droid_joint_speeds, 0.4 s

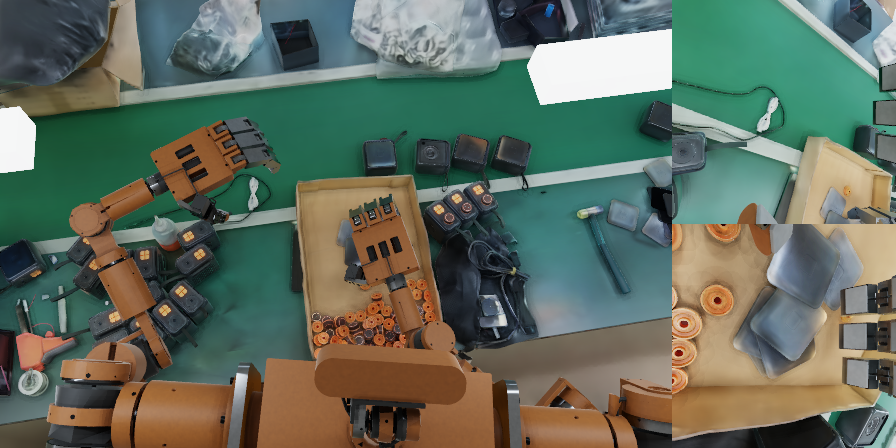R joints 109 -92 -140 -86 -63 32 56, 435 -9 51, -3 -13 -99, -85 52 -4, 74, tips -131 -44 139, -175 -128 131, -154 -158 129, -129 -184 116. L joints -100 -79 -123 100 -93 -88 -103, 492 317 221, -2 10 -99, 99 -14 -4, 114, tips -131 41 141, -208 171 111, -181 199 109, -155 226 96. Camera -46 55 1355, 39 2 -92, 6 -100 1

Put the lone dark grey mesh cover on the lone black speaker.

[0.02, -0.02, -0.07, 0.12, -0.18, 0.02, 0.22, 0.37, 0.000, 0.000, 0.000, 0.004, 0.003, 0.001, 0.005, 0.004, 0.001, 0.005, 0.004, 0.001, 0.00, 0.00, 0.00, 0.00, 0.00, 0.00, 0.00, 0.06, 0.000, 0.000, 0.000, 0.000, 0.000, 0.000, 0.000, 0.000, 0.000, 0.000, 0.000, 0.000]
